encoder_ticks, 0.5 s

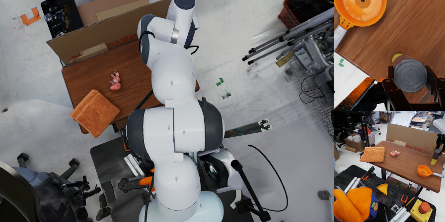R joints -8 32 -11 -103 17 134 16, 630 -186 118, 5 11 -99, 72 69 12, 43. Camera 186 -17 1154, 16 -6 -99, -33 -94 0
1953,2408,1917,880,2244,3569,2227,43

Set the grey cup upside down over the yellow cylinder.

1950,2436,1919,911,2248,3574,2227,3
